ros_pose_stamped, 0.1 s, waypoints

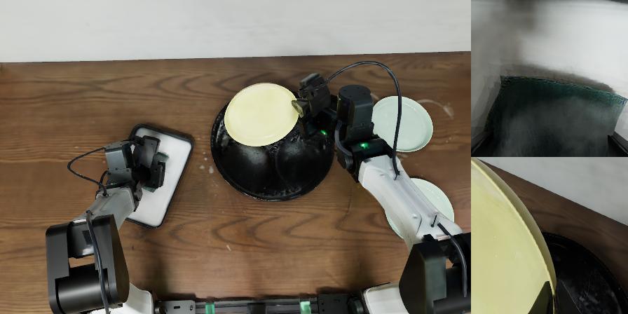R 468 -110 206, 73 47 -50, 57 -82 5, 4. L 392 271 26, 59 -15 -79, -26 -97 -1, 58. Camera 70 56 909, 35 -2 -94, -4 -100 1
right_pose: {position: {x: 0.4681, y: -0.1104, z: 0.2058}, orientation: {x: -0.822, y: -0.268, z: -0.485, w: 0.130}}
right_gripper: {position: 0.0036}
left_pose: {position: {x: 0.3924, y: 0.2707, z: 0.0258}, orientation: {x: 0.939, y: -0.126, z: 0.319, w: 0.038}}
left_gripper: {position: 0.0577}

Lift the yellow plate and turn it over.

right_pose: {position: {x: 0.4680, y: -0.1017, z: 0.2106}, orientation: {x: -0.801, y: -0.311, z: -0.493, w: 0.137}}
right_gripper: {position: 0.0000}
left_pose: {position: {x: 0.3906, y: 0.2694, z: 0.0331}, orientation: {x: 0.933, y: -0.128, z: 0.331, w: 0.051}}
left_gripper: {position: 0.0193}
